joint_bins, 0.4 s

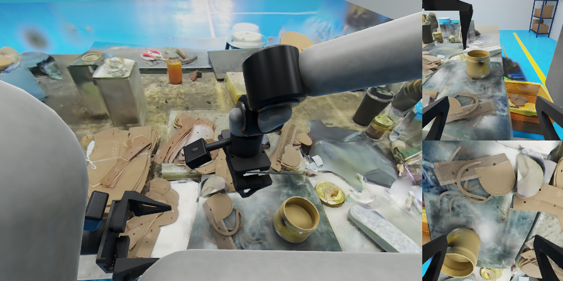R joints -92 33 -86 -128 39 66 -39, 328 0 176, 1 0 -100, 98 22 1, 89. L joints -52 89 -109 -108 38 -66 -40, 210 143 166, 10 -99 -8, -100 -10 0, 89. Torso joints 548. Base. Camera 66 60 542, 71 0 -71, 1 -100 1

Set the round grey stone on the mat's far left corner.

done
